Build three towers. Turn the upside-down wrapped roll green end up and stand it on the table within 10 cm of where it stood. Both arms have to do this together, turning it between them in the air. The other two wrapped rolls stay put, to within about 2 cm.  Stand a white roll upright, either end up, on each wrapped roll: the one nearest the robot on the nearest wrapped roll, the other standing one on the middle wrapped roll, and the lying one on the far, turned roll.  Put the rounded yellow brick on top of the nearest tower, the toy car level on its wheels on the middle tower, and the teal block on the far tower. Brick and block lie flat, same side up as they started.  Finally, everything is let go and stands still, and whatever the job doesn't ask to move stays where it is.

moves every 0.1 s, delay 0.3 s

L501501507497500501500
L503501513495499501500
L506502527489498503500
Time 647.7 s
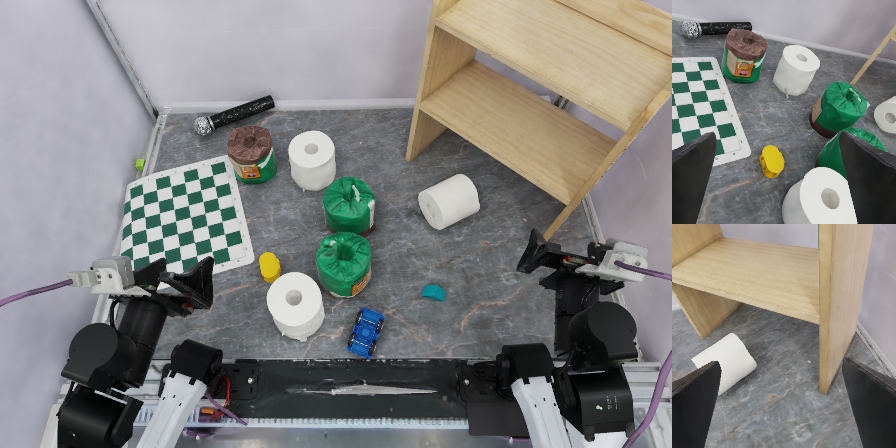C560 R592660334526496597596508475089 L437659324515501599594470486089

L507501538486497504500
L507495532490498502500
L508491533491499502495
L508486533493500501495
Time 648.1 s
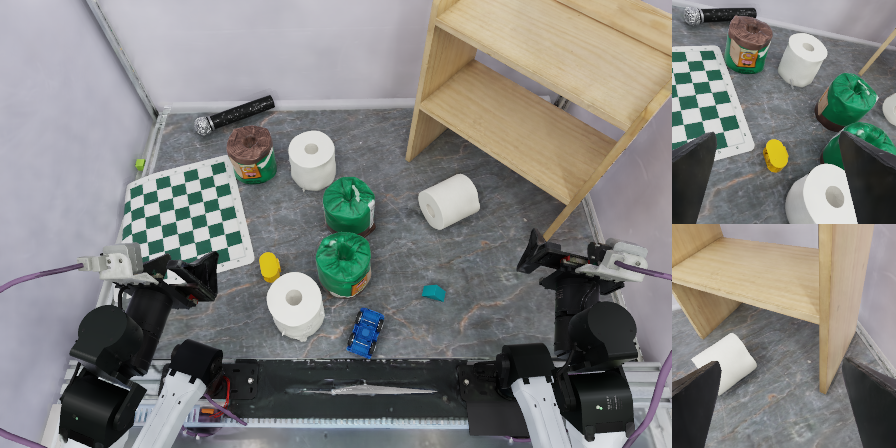C560 R592660334526496597596508475089 L438662331512515598596473492089

L506482532495499501500
L506487538493499502500
L505491540492499502500
L504488537493500502500
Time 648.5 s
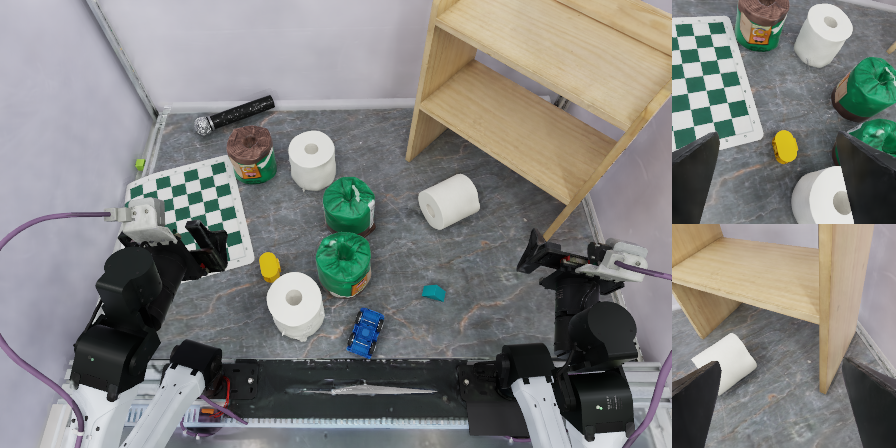C560 R592660334526496597596508475089 L440664342509532594597477498085

L503488540493500502495
L502490541493501503495
L501491538494501503500
L500494539493501503500
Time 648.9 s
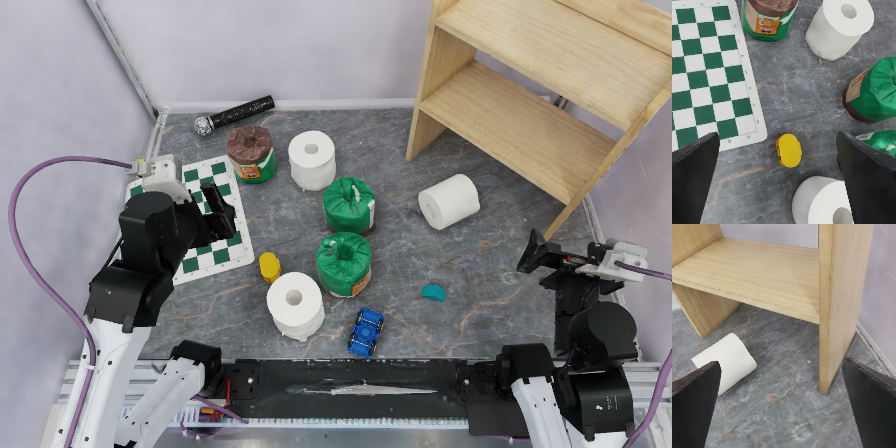C560 R592660334526496597596508475089 L441666353506546589598480503084

L499498539492502503500
L498495538492502502500
L497499539492502502495
L497503538491502502495
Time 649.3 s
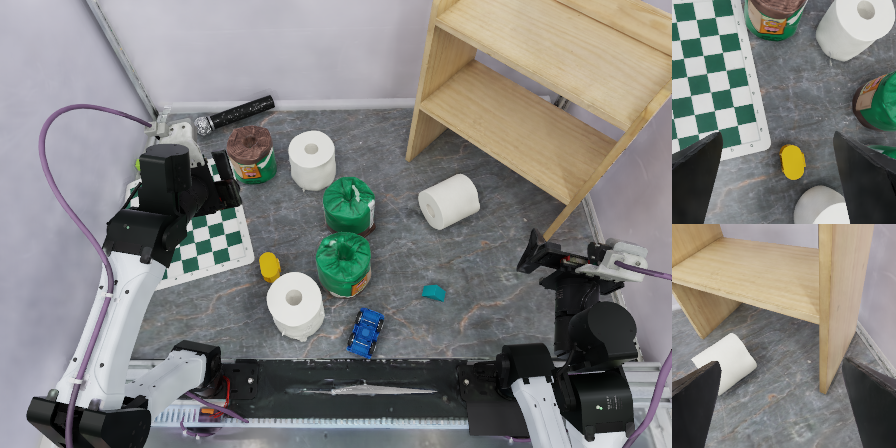C560 R592660334526496597596508475089 L442668368503558581599485507080

L496505536491503503500
L495506536491503502500
L494507536491503502500
L494508535492503502500
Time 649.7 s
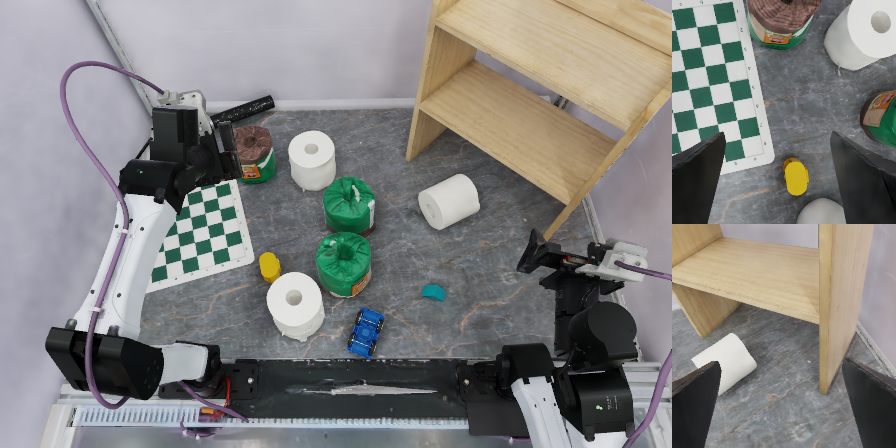C560 R592660334526496597596508475089 L441670381502566575599488508076

L493511534492503502495
L493513533492503502495
L492513532492502502500
L492515532493502502500
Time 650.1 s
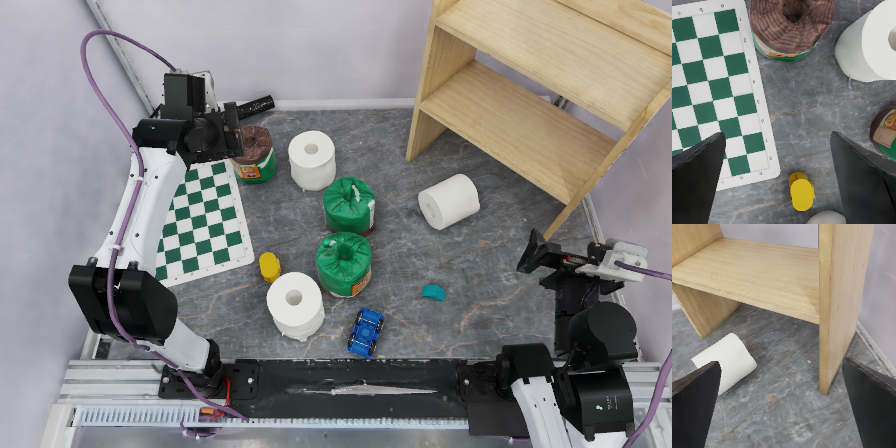C560 R592660334526496597596508475089 L440676396500575566599492508074

L493517531493502502500
L492518529493502502500
L493517526494502502500
L493514521495502502500
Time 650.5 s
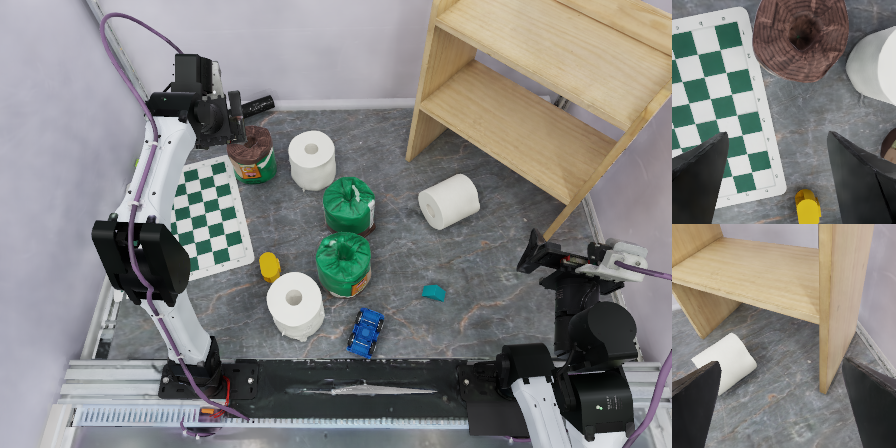C560 R592660334526496597596508475089 L438683408499580559600495508071

L494511515496502501500
L495506512497502501500
L495503509
L495501506498501501500
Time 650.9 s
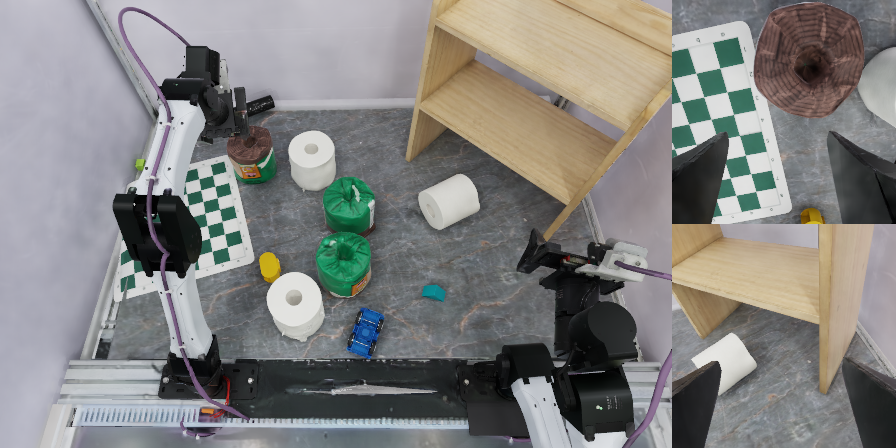C560 R592660334526496597596508475089 L437690416498584555600498508071

L496500504499501501495
L496499504499501501495
L495500504
L495500505
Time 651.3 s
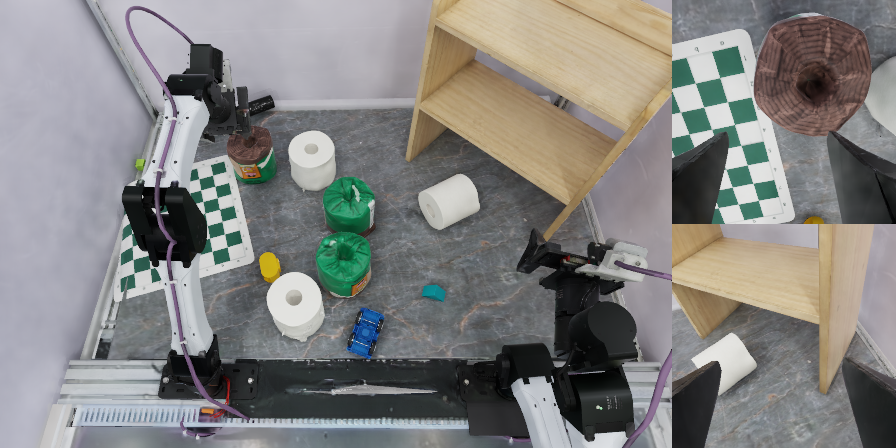C560 R592660334526496597596508475089 L437694420497585552600499507070

L495501505499500501500
L495499504
L495496502
L495495499
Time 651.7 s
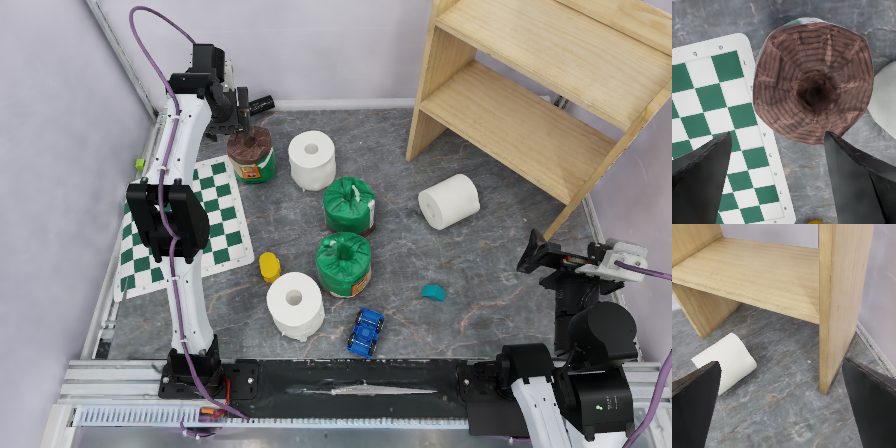C560 R592660334526496597596508475089 L437696421497586551600499506067

L495493498
L496492499
L496492499
L496493499
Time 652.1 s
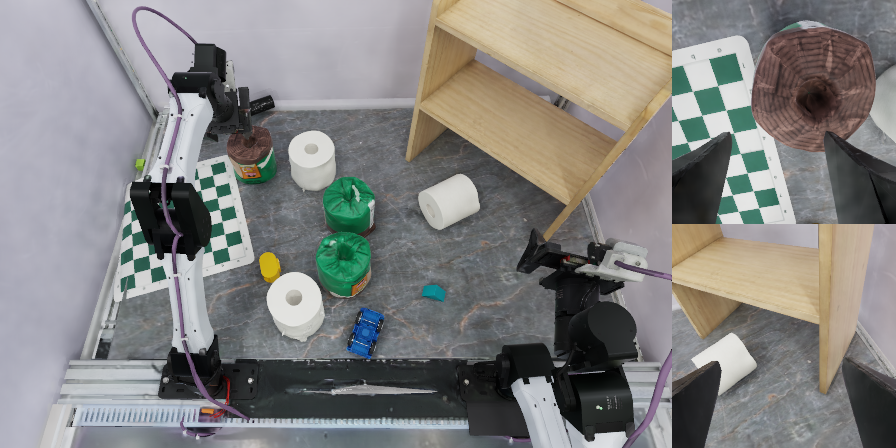C560 R592660334526496597596508475089 L437697422497586550600499506067

L497497499
L498499499
hold
L501498500
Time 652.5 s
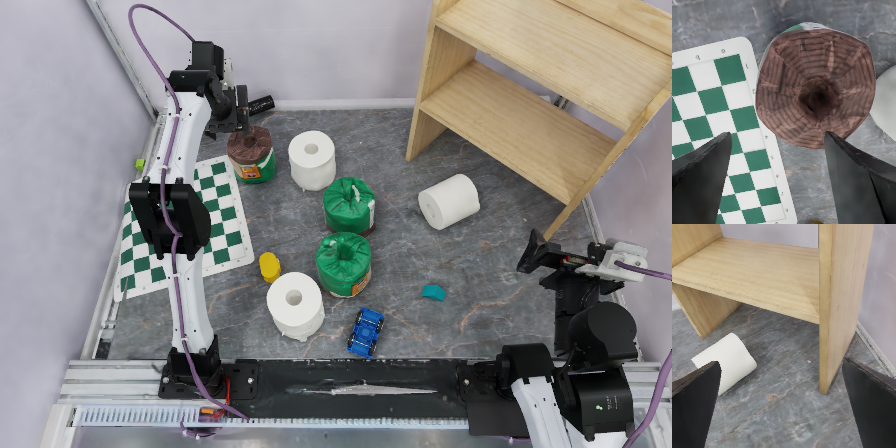C560 R592660334526496597596508475089 L436695422497586551600500507067

L501498500
hold
L501498500
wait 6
L501503502
L501507504
L501517508
L501527511
L501525509
L501527510
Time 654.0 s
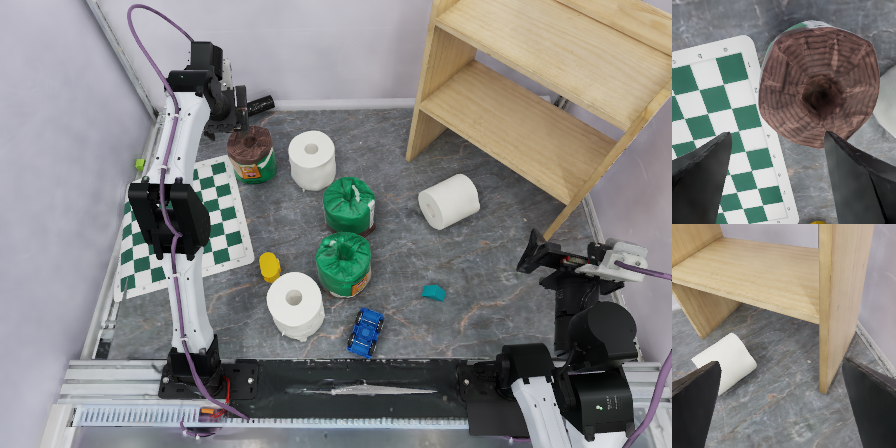C560 R592660334526496597596508475089 L435695422497586551600500506067

L501527510
L501530509
L501525507
L501521508
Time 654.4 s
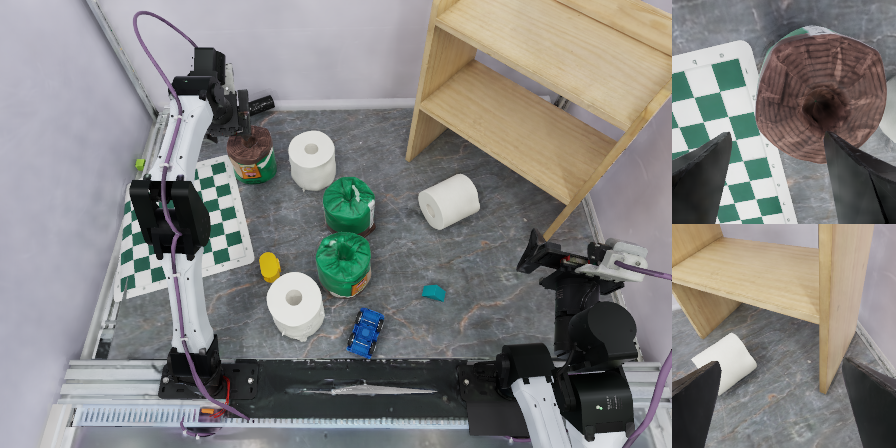C560 R592660334526496597596508475089 L436700424497586551600500506067

L500520507
L500523505
L500525504
L500522504
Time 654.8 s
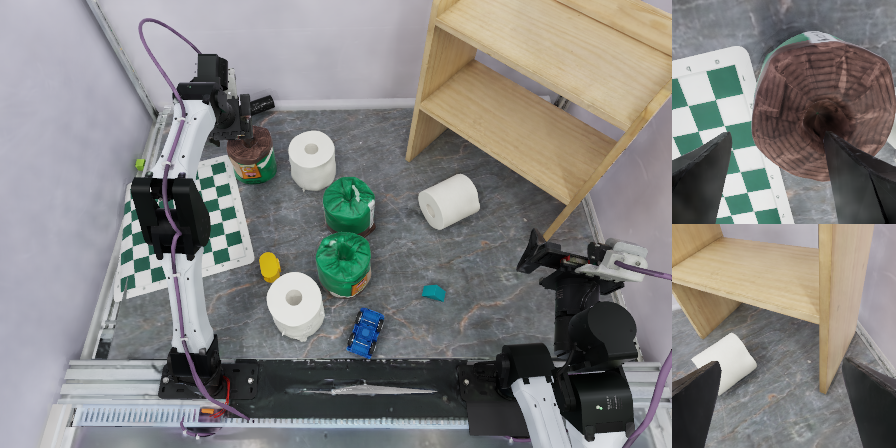C560 R592660334526496597596508475089 L436704425497586552600500506067

L500522504
L500523504
L500522502
L500520502
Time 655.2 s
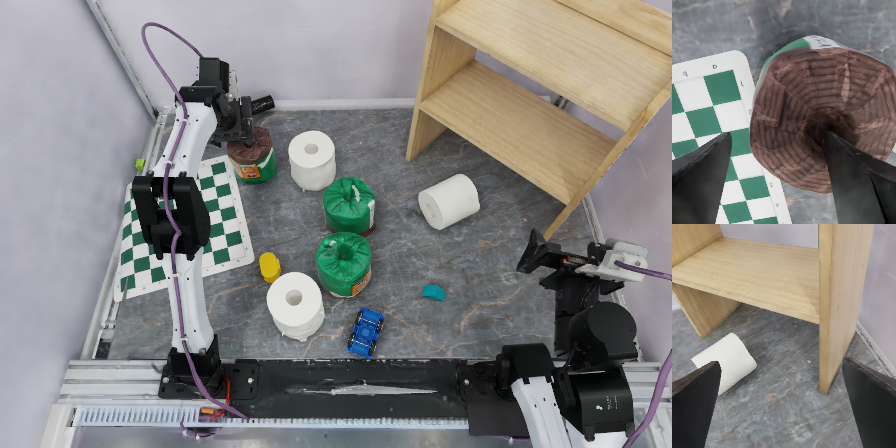C560 R592660334526496597596508475089 L436707426497585552600500506067

L500519501
L500518500
L500518500
L500518500
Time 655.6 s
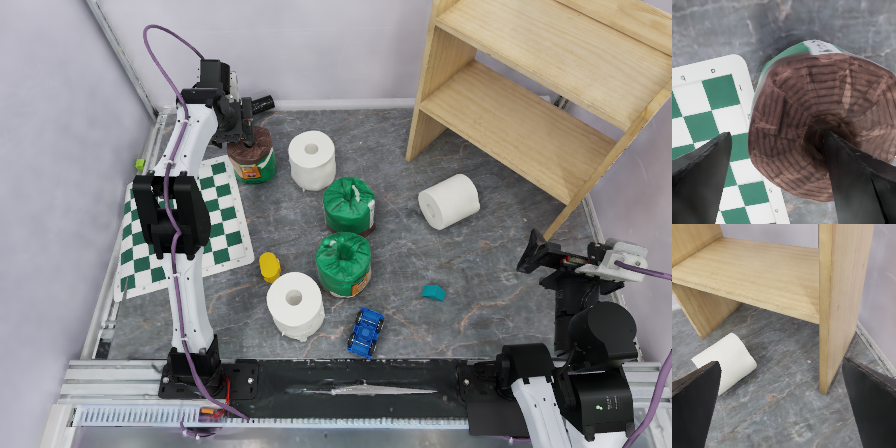C560 R592660334526496597596508475089 L436708426497585553600500506067

L500517500
L500514498
L499509497
L499505496
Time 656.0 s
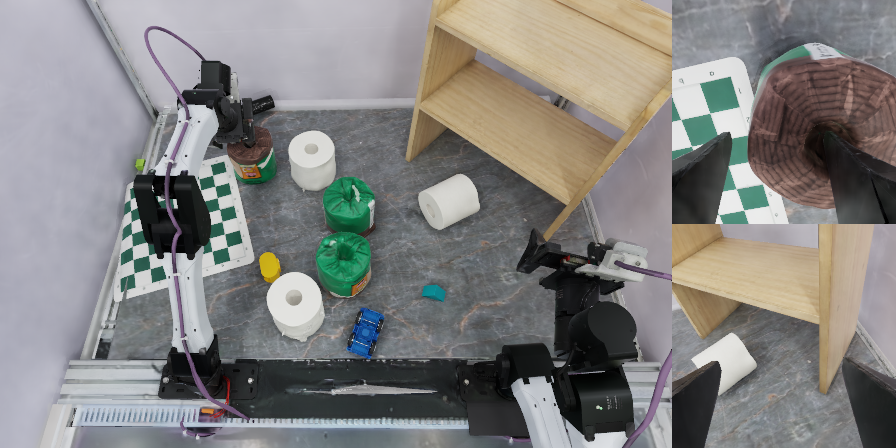C560 R592660334526496597596508475089 L436710427497585553600500506067

L500504496
L499503496
L500502496
L499501497
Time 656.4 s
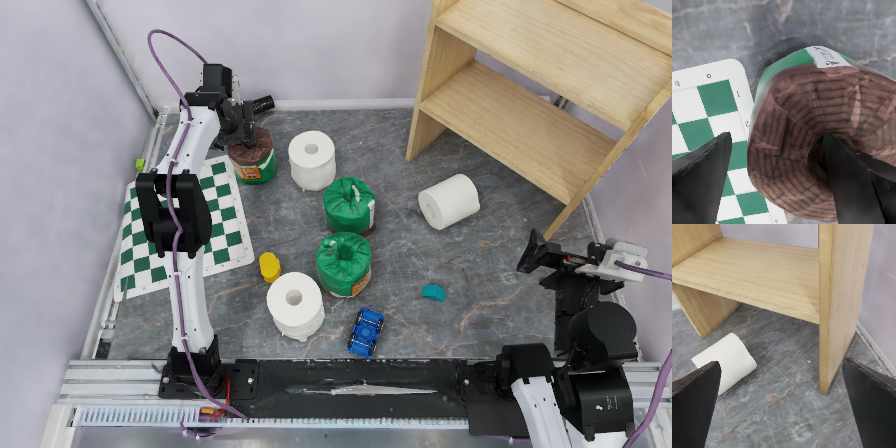C560 R592660334526496597596508475089 L436712428497585552600500506067

L499501497
L500500497
L500500498
hold
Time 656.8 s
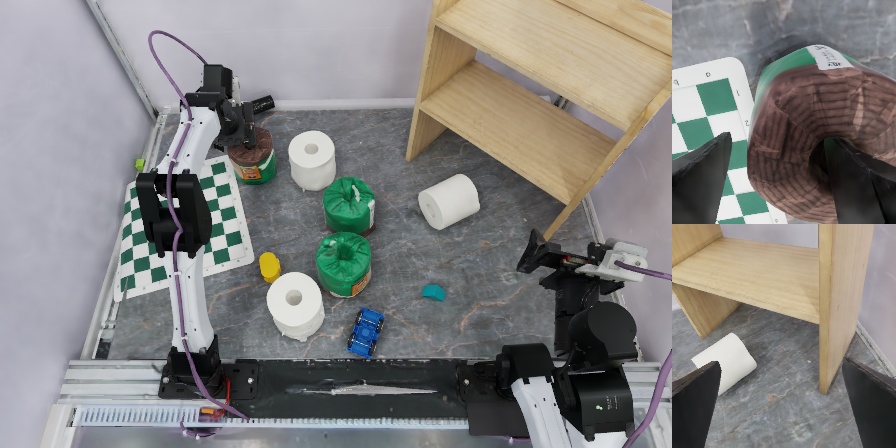C560 R592660334526496597596508475089 L436712427497586552600500506067

hold
hold
hold
hold
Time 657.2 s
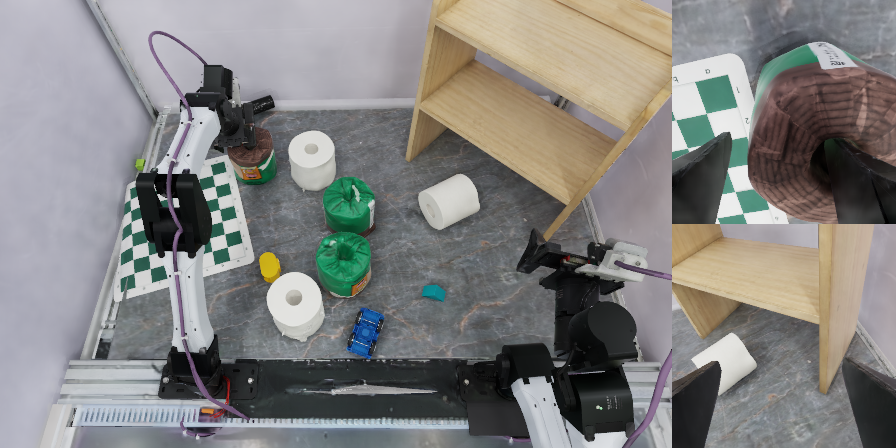C560 R592660334526496597596508475089 L436713427497586551600500506067

L500499501501500500460
L500499501500500500460
L500498501501500500460
L501498501501500499463
L502498501501500499463
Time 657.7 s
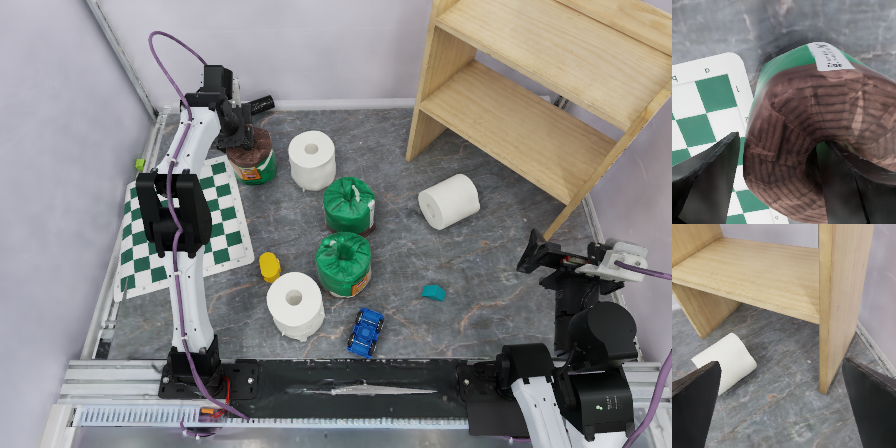C560 R592660334526496597596508475089 L435713426496586551600501507038

L502498502501500499464
L502498502
L502498502
L502498502
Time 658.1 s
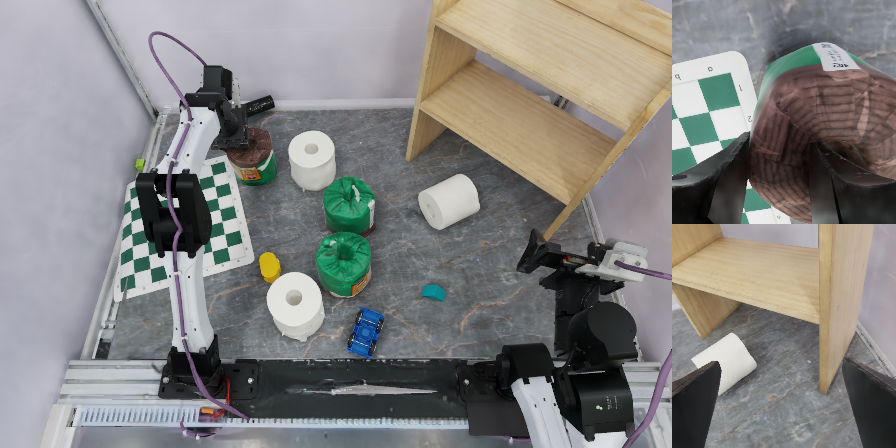C560 R592660334526496597596508475089 L435713426496586550600501506037

L502498502
L502498502
L501498502
L501498502
L502498502
L501498502
L501498501
L501498501
L501498501
L501498501
L501498501
L500498501
L501498501
L500498501
L500498501
L500498501
L500498501
L500498501
L500498501
L500498501
L500498501
L500498501
L500498501
R496500503501498502500 L500494501
R492500506501496504500 L499489501502500500490
R483499512503491508500 L499478501503500500490
R475499519505487512500 L498466500505500500490
R469497524506484515500 L494455493505500498490
R464493526507481517500 L489447485505499497490
R470489519507484514500 L488450484504499497490
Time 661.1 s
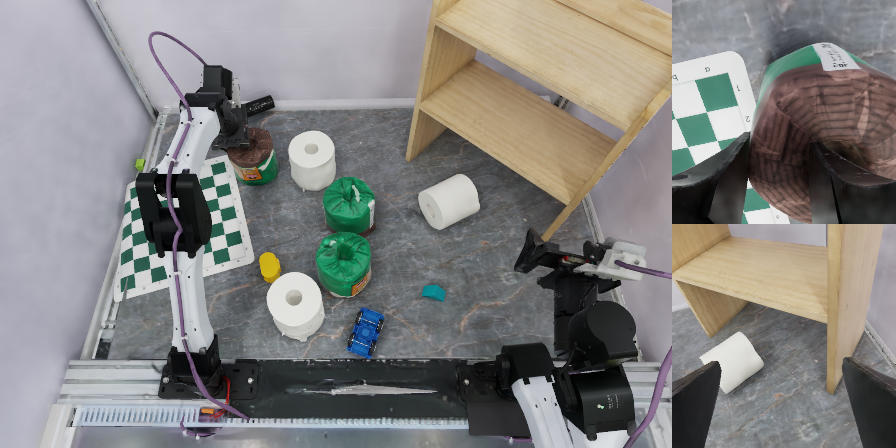C560 R590661335522496597597512478089 L436712426497586550600500506037

R471487516508485514495 L485445477505499494490
R471486513508485514495 L486447471504499491490
R472487513508486514500 L488452466503499490490
R470487515507484514500 L496455461502500487490
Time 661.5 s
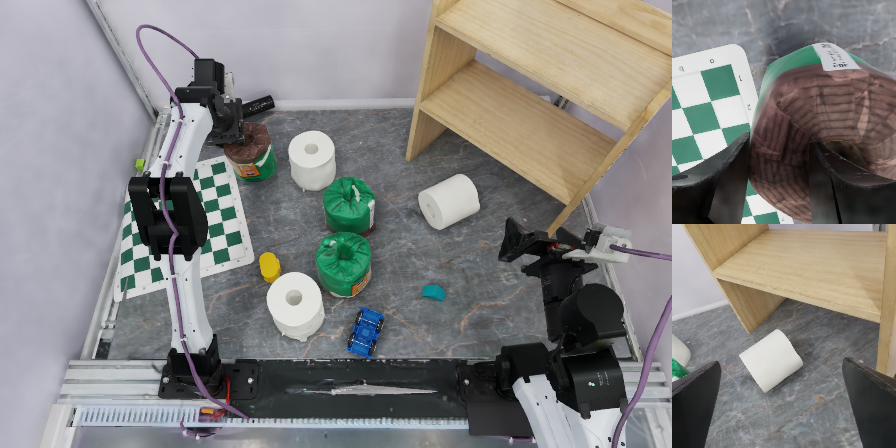C560 R583662342510497599597525492089 L435705424500586552600496506037

R469487515507484515500 L505458459502500485490
R471486513507485514500 L511464462502501484490
R470485511507484515500 L520465464502502482490
R469483510508484515500 L525465466503502481490
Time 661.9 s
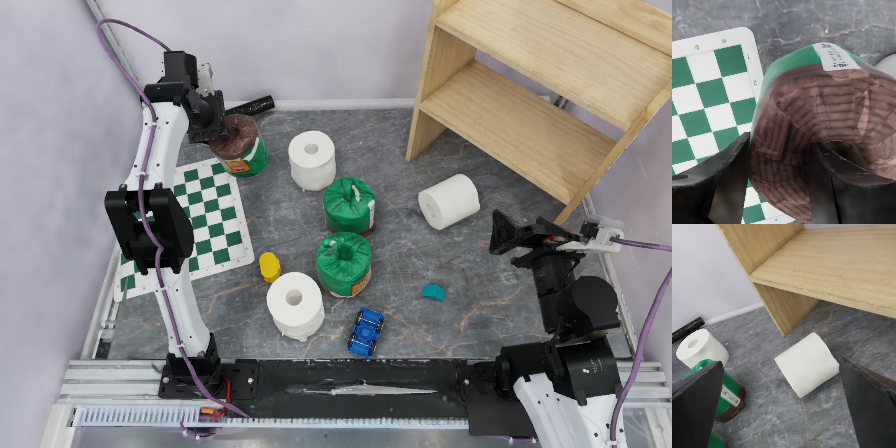C560 R575661346497493600592538505085 L431692415510583555598484507037

R472483508508485514500 L525469471503502482490
R471483507507484515495 L530470472504502482490
R471482506507484515495 L534469474505502481490
R473482504507485514500 L533471478505502482490
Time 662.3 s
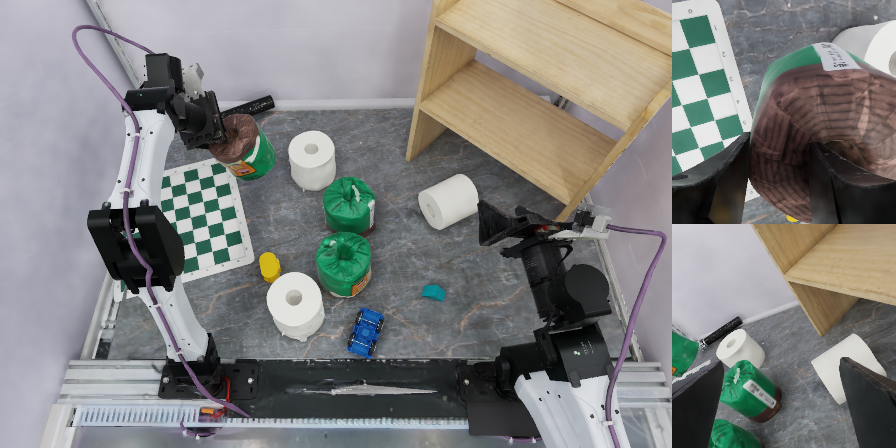C560 R569659350488490599587548516085 L436685407522580556595469506037

R472483503507484514500 L537468480506502481490
R472483502507484515500 L541467482508503481490
R474482501507484515500 L542470483507504481490
R474482500506484515500 L544469482507505481490
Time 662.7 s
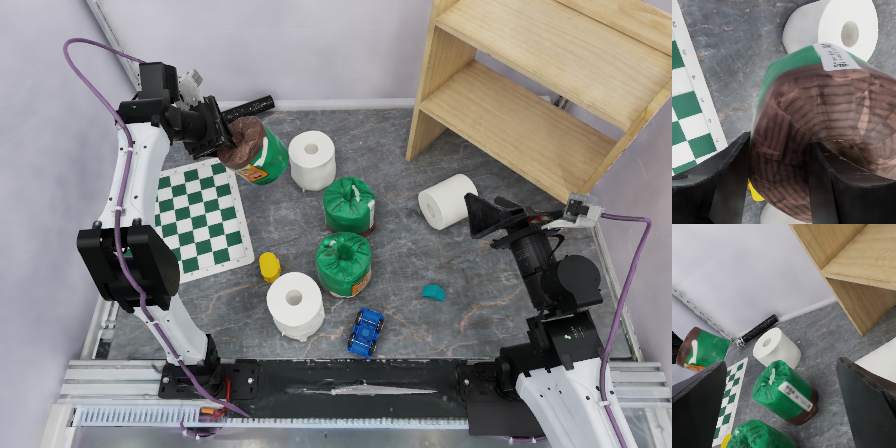C560 R562657353476485596576559528081 L444679398536574557588453506037

R475481498506483515500 L543467483507505480490
R475481496506484514500 L541469483506504481490
R475482495506483514495 L542468480506505480490
R475482493506483514495 L543467480506505480490
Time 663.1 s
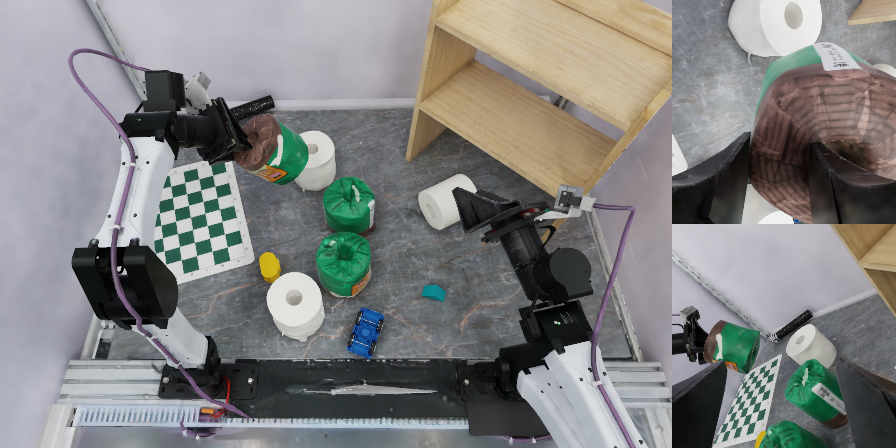C560 R556656355468480593565566537081 L454674393547566558580440503037

R478482493506484514500 L541468480506506481490
R479481491506483514500 L540466478506506480490
R479481489506483514500 L539465477505506480490
R480481488506483514500 L537467477505506481490
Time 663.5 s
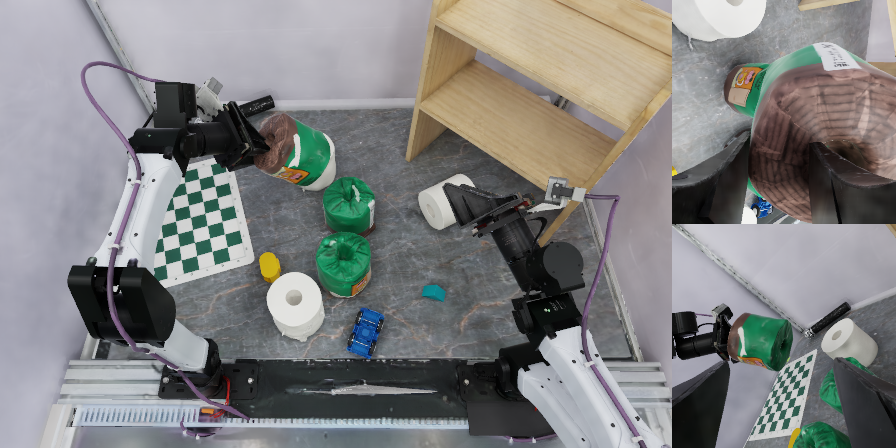C560 R550654356459475588551573545076 L465669387560557557569427500037

R480481487505483514500 L536464476505507480490
R481481486505482514500 L535463474505507480490
R483481485505483513500 L531465475504506481490
R484482484505484513494 L528465475505506482490
